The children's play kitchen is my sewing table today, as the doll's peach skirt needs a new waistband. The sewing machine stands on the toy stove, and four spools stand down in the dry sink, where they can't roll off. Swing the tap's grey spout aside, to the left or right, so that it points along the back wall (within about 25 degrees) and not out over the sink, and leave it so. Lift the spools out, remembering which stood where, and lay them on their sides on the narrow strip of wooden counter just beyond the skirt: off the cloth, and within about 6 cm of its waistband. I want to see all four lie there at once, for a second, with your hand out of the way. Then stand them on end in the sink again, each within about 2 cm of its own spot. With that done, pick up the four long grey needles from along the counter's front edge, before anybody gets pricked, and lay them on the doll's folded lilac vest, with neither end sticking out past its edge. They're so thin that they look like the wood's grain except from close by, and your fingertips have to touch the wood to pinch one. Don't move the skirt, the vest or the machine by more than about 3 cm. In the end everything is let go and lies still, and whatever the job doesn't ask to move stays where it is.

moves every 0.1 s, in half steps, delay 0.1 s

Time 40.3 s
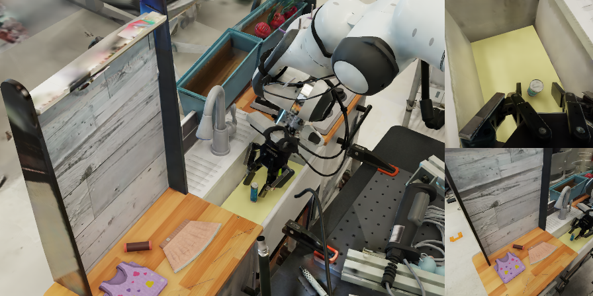C542 R516782515454579459434501576053e567638468

R500500496
hold
hold
hold
R500498500500500500460
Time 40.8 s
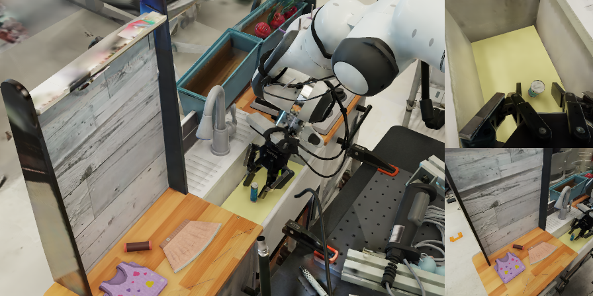C542 R516782514454579459434500575053e567639468

R500498500500500500460
R500498500500500500460
R500498500500500500460
R500498500500500500469
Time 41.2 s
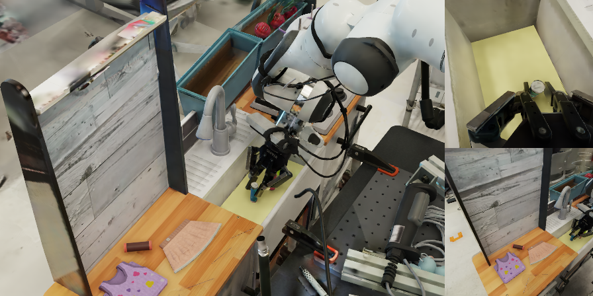C542 R516782514454579459434500575026e567639468

R500498500500500500478
R500498500500500500483
R500498500500500500483
R500498500500500500483
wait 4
R500470500
R500442500
R502402498
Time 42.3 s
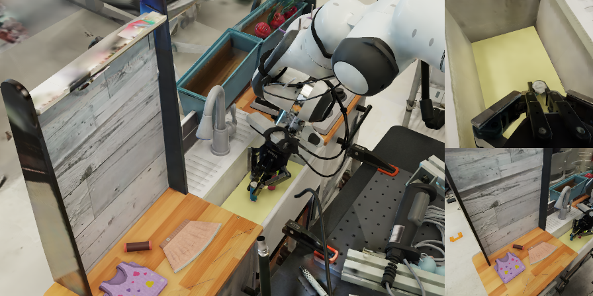C542 R516781515454579459434500575017e567637468

R504372494
R503348474504490504490
R502336454510480508490
R498340424519460519490
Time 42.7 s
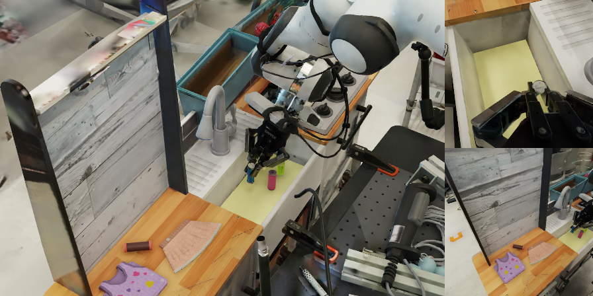C542 R513766518452578460432496574017e565625467

R497348398527444527490e502322460
R496362380530432534490e510334456
R496374374534426536490
R496380376538424538490
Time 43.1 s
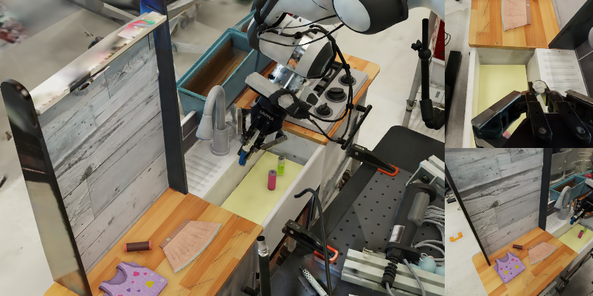C542 R509745508450575457418475552017e563605462

R496384380540422538490
R494390384542422538490
R492394389544424538490
R487408395548426538490
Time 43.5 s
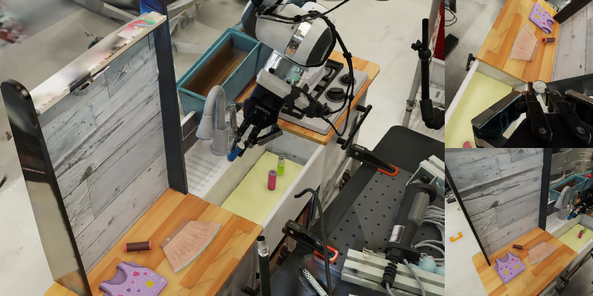C542 R504729494450572452415449512017e565589456

R485418401550426537490
R481436407554428537490
R478448413558430537490
R472470422562432539490
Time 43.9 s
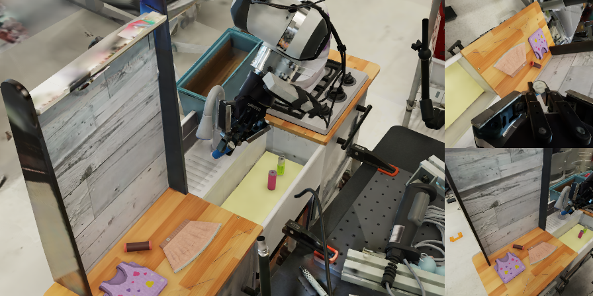C542 R497717481450571451433432470017e567578448

R465486430564436539490
R453512442566442541490
R444532449568446543490e493498486
R436562461572452546490e476526501
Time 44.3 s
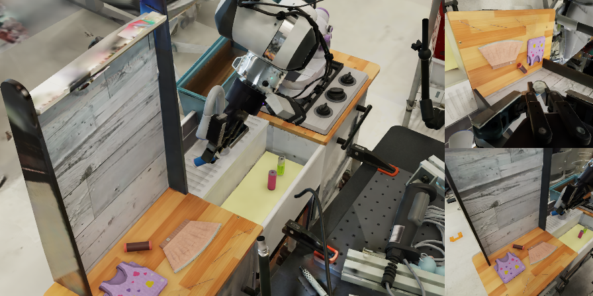C542 R489715471448574457465435432017e567574443

R433582473572458546490
R455576488555472531490
R450588501553474531490
R457570512541482522490
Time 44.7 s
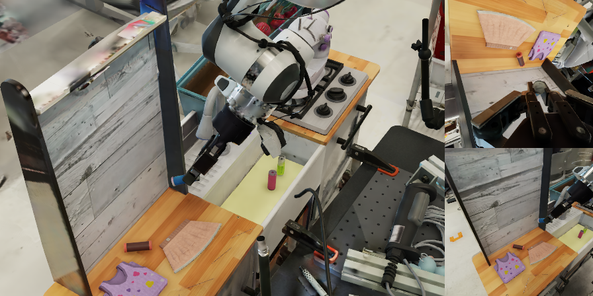C542 R480723465438572468493455411017e563578442

R441582511549480526490
R453568510539484520490
R438588503547480524490
R426606498553476529490
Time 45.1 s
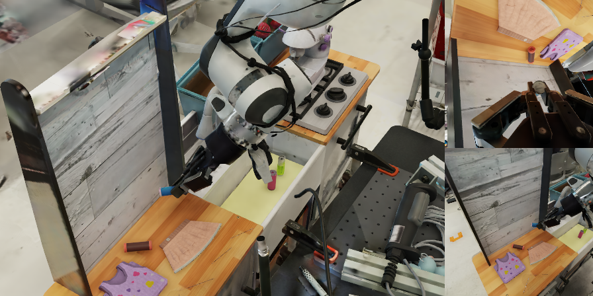C542 R473731466430567477507473404017e558587444

R418616492547480524490
R419624484535482518490
R443596487522488509490e448604467
R462562494514492505490e462568468
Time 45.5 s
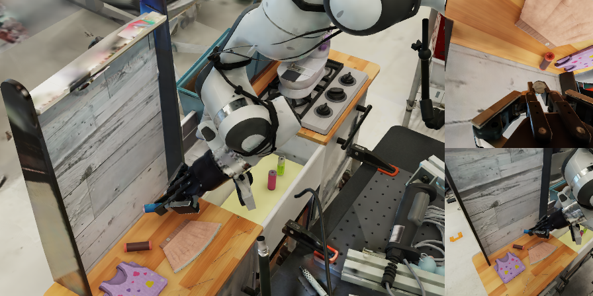C542 R463745465423561483517495402017e552600445

R480534501510496500490
R488514501508498498490
R492506500506498498490
R498508500
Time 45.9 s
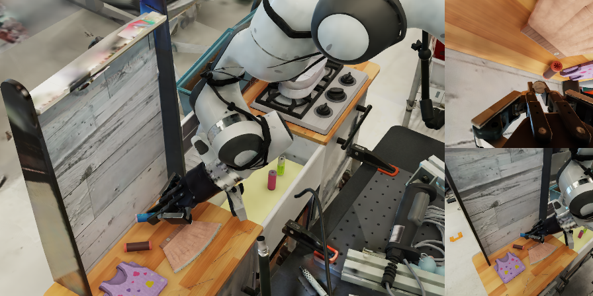C542 R459750465422560484519499402017e548607442

R502510496
R504510496
R504510496
R502508498
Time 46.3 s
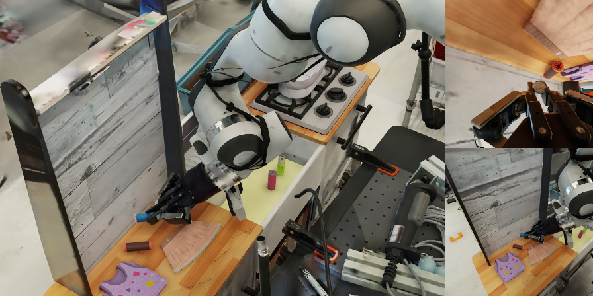C542 R459750465422560484520500402017e548607441

R502504500
hold
hold
hold
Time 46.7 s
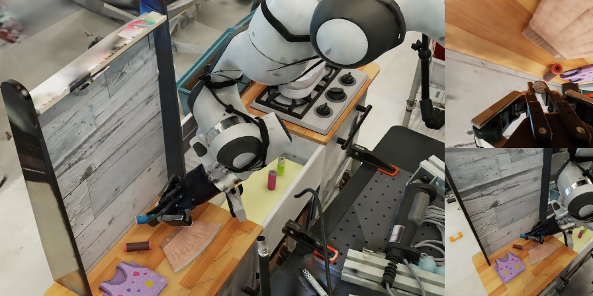C542 R459751464423561485520500402017e548608441

R498510500
R496520498
R494530498e483530473
R492538498e478540465
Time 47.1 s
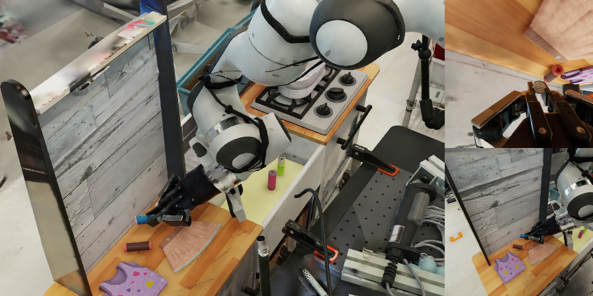C542 R459752465423562485519501402017e547609440

R490542494
R487540489
R486528493494500502490
R490516500492502504490e491524484
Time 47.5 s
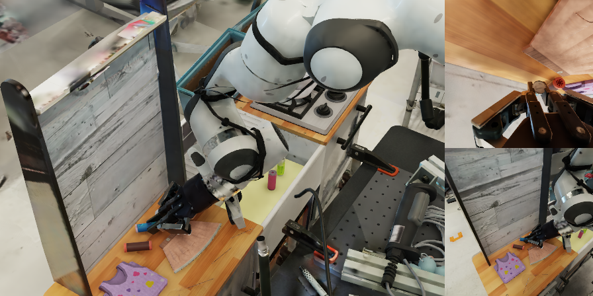C542 R459758464424563486520503402017e545613436

R494504504492502504490e495514488
R494498502492502504490
R494496498492502504490
R496496496492502504490
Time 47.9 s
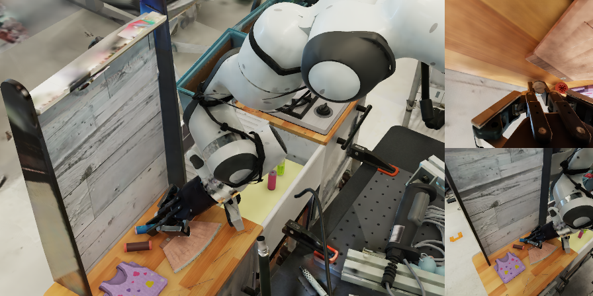C542 R458759465424563486520503402017e544616435

R498500498494500502490
R502502498
hold
hold
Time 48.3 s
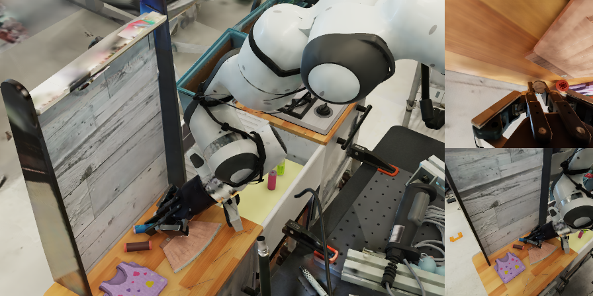C542 R458759465423562485519500402017e544616435

hold
hold
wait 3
R502498500500500500521
R502498500500500500521
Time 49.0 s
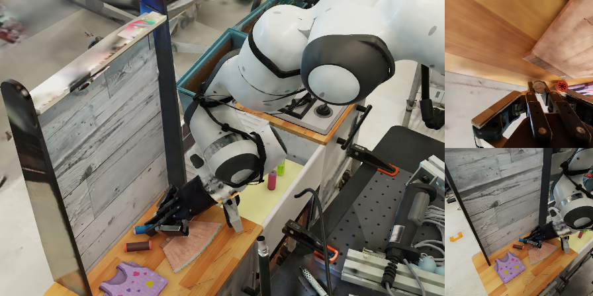C542 R458759464423562485519500402017e544616434

R500498498500500500520
R500498498500500500513
R500498498
R500498498
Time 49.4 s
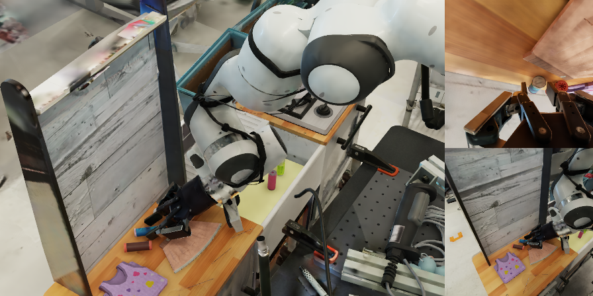C542 R458759464423562485519500402038e544616434

R502498498
R502498498
R502498498
R502498498
R502498500
R502498500
R516480503
R530462505
R546430508
R557400513e515394477
R574370508500498498500e526362465
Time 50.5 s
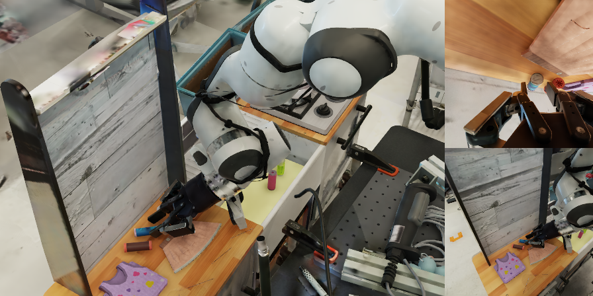C542 R460756465423562485519500402038e545611434

R588350498500498494500
R605340479499496486500
R616334468497496482500
R628332464497496480500
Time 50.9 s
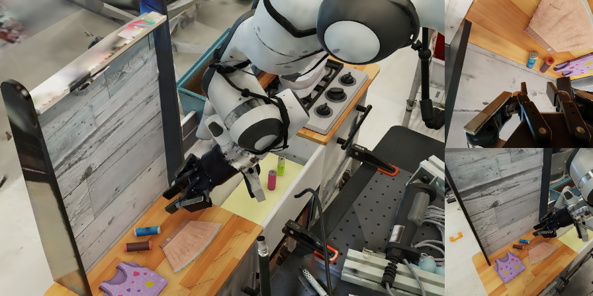C542 R470738467426565483522500402038e549594430

R634334467499498478500e613322450
R638338469501496472500e629330450
R638340471504494468500
R633352483512486461500
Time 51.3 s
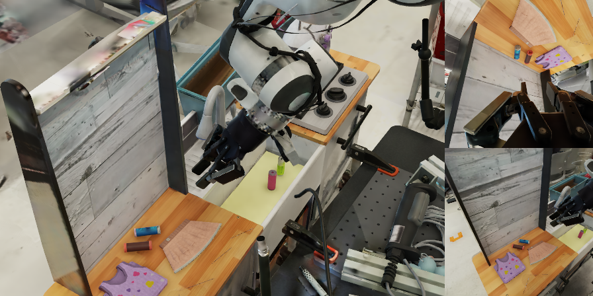C542 R488717464436574480526497403038e562571425

R597386489514488469500
R586400498516486469500
R568428501515488475500
R565446515520484467500
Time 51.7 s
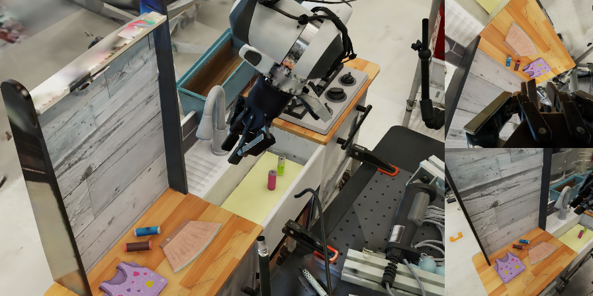C542 R503701463452586480534497406038e578556420

R549458518519486471500
R547460526522482467500
R537466524521484471500
R536470534526480465500
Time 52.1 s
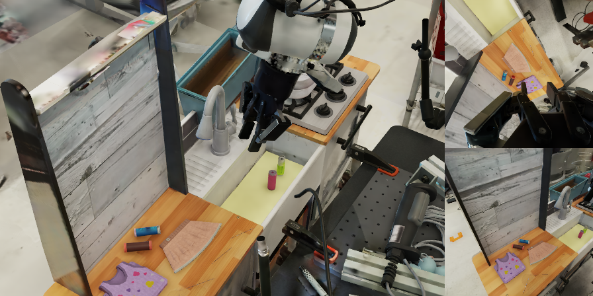C542 R511696466471594484544498410038e586552419

R525476529523484475500
R528478537528476465500
R532488550532470456500
R535494562537462446500
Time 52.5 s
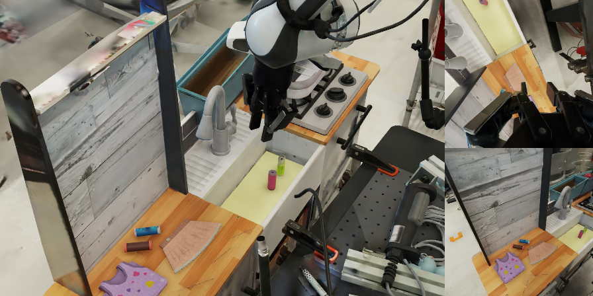C542 R517694471491599495556501417038e587551417

R530512580543460440500
R525534597547458438500
R522568611549462440500e354588455
R520594619549464444500e336616456
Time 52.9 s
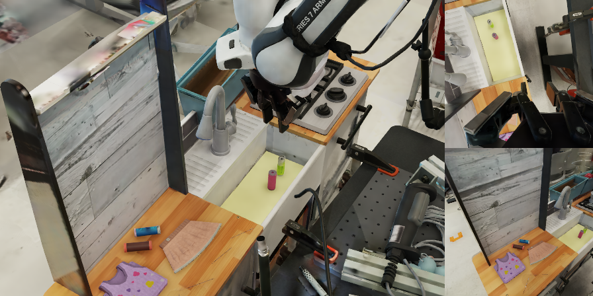C542 R525695479518597514572497431038e581554414

R514616617542472456500
R504628612536478468500
R495638604529484481500
R491640598524488491500
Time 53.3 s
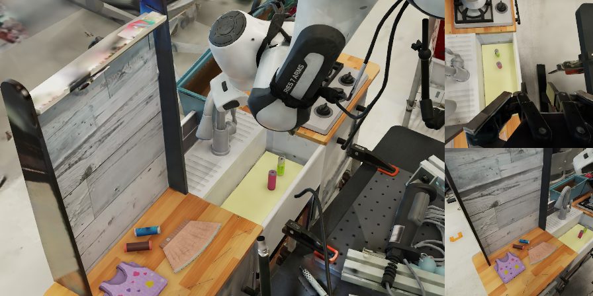C542 R531710492535587535580492441038e562568409

R487642591520490497500
R486640585516492501500
R484640579514494503500e433642549
R482642577512496505500
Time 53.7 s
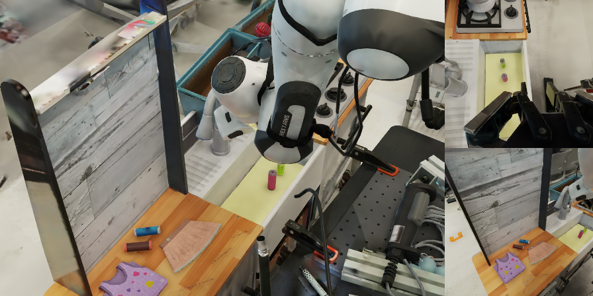C542 R533728504536582545583494445038e548587411

R478642573512496505500
R472640571510496504500
R463634562508496504500
R453632554508496504500
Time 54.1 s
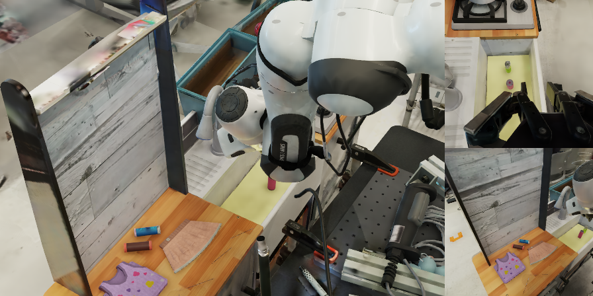C542 R534746513536579549584496446038e542605417

R446624547506498506500
R440618541504498506500e501618554
R452588530502500506500
R467560522
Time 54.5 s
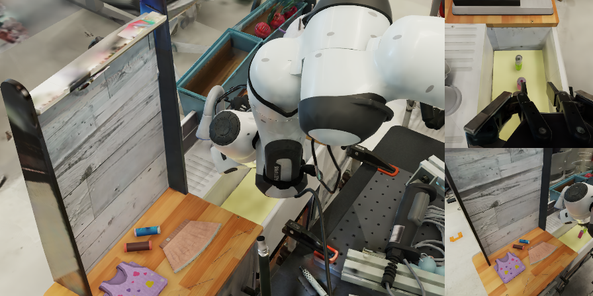C542 R529761518534578553585498448038e540620421

R479534515
R484518507
R486514503
R490512501
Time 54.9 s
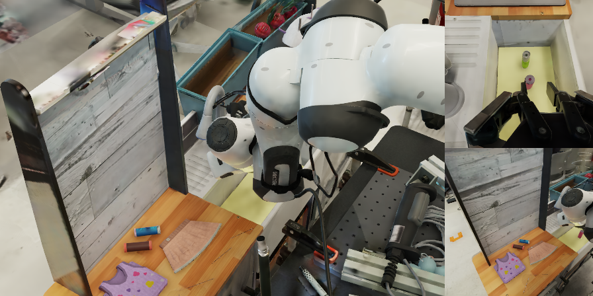C542 R526765520533578553585500448038e540625424

R492512502
R498512502
R500508502
R502504500
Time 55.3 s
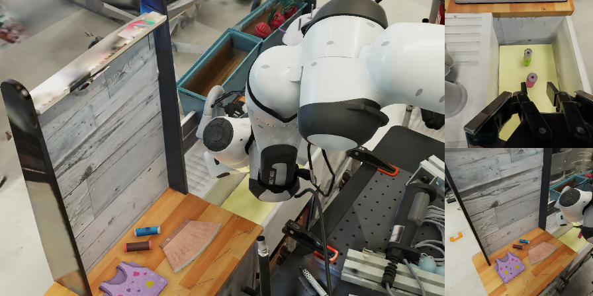C542 R525767521533579552585500447038e541626425

hold
hold
hold
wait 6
R509514512500498500515
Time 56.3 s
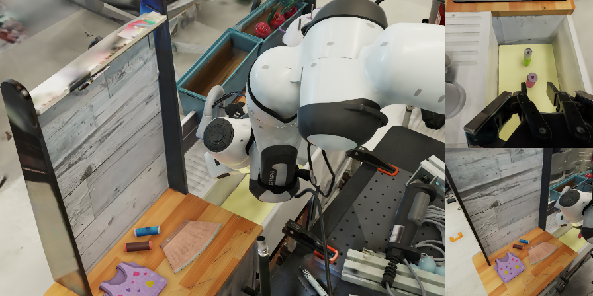C542 R525767521533579552585500447038e541626426

R519530525500498500515
R522546533500498500512
R522558539
R512562537
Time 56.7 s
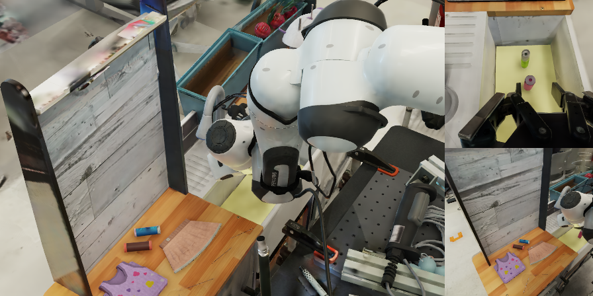C542 R528770522534578552584499446053e541629427

R503560528500494504500
R495558520500494504500
R491556514498496506500e516546531
R489544511498496506500e513532529
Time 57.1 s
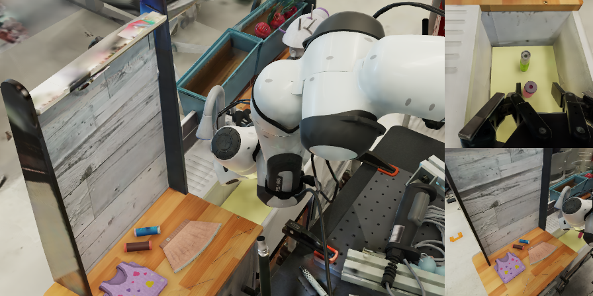C542 R531776525535578553585498447053e543635430

R489530511498498506500
R491518512
R492512510
R494512506
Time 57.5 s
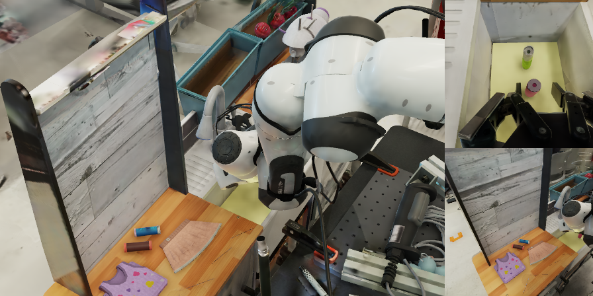C542 R530779526534578553585498448053e544638432

R496512504
R498512504
R498510504
R498506504
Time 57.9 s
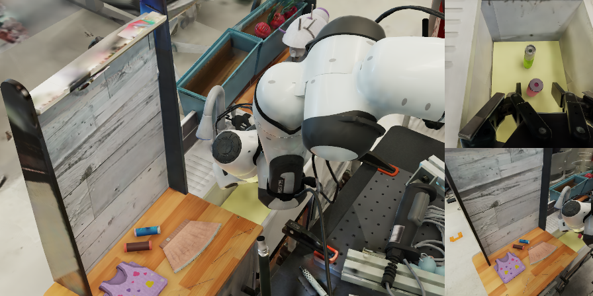C542 R530780526533579552585499447053e544638433

R498502502
hold
hold
hold
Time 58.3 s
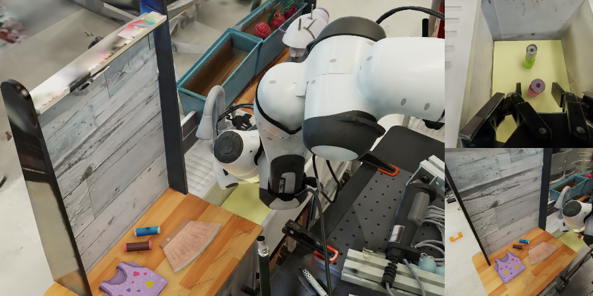C542 R529781527532579552585500448053e544639434

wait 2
R500498498500500500460
R500498498500500500460
R500498498500500500460
R500498498500500500460
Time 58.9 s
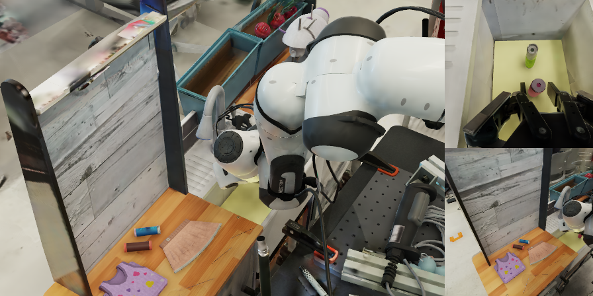C542 R529781527532579552585500448036e544639434

R502498498500500498469
R502498498500500498478
R502498498500500498479
R502498498500500498479
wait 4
R502470498
R502442498
R514406493
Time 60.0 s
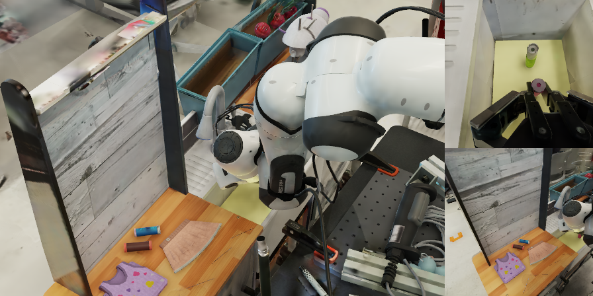C542 R529781527532579552585500448021e544637433

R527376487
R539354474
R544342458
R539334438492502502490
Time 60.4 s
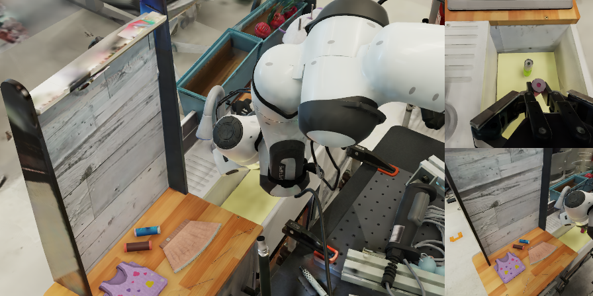C542 R530767526533578554585500448020e542626429

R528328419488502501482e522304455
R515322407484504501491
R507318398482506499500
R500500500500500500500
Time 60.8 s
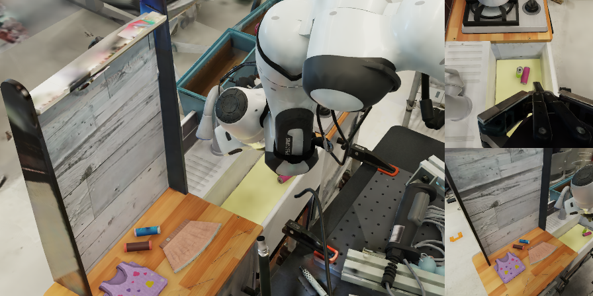C542 R531745518533579552585499447000e543606423

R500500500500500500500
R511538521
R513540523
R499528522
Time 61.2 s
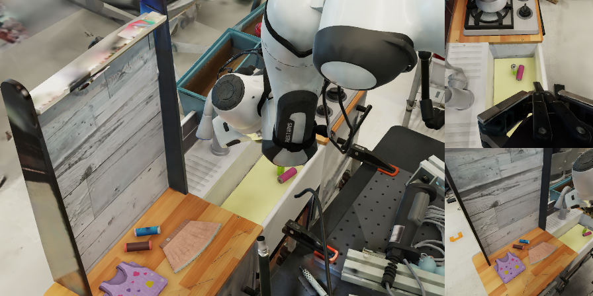C542 R531739514534579550584497446000e545597421

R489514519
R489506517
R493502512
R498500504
